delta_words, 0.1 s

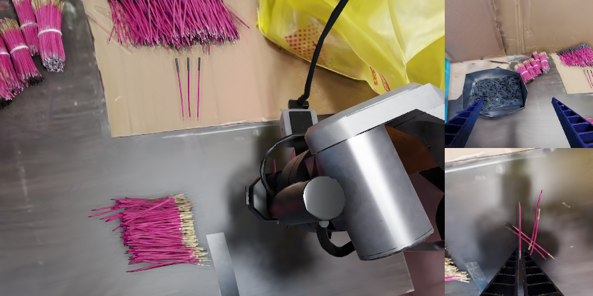R 186 692 68, -1 100 8, 100 0 3, 8. L -221 478 47, -12 56 82, 99 3 12, 103. Camera 715, 15 97 20, 99 -15 0

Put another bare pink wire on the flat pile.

R down 11 near 2 tipaway 0 close 1
